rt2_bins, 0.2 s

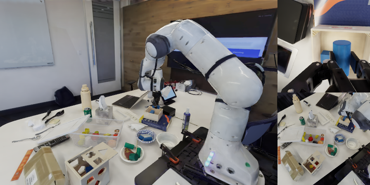R 572 -292 155, 10 -24 -97, -34 90 -26, 30. Camera -98 560 650, 68 -65 -33, -68 -73 3

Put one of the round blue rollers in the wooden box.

0 130 124 128 127 128 126 255
